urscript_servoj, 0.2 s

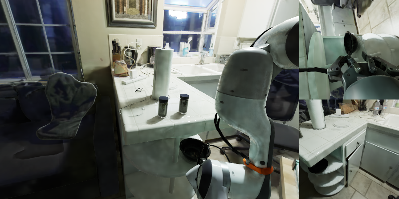R joints 19 48 11 -131 -91 105 87, 431 21 87, 44 -80 -40, -19 35 -92, 50. Camera 299 581 657, 57 -72 -40, -78 -63 2
servoj([0.3356, 0.8395, 0.1971, -2.2812, -1.5905, 1.8248, 1.5240])
rq_move(108)

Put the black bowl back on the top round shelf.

servoj([0.3407, 0.8354, 0.1892, -2.2838, -1.5876, 1.8282, 1.5142])
rq_move(110)
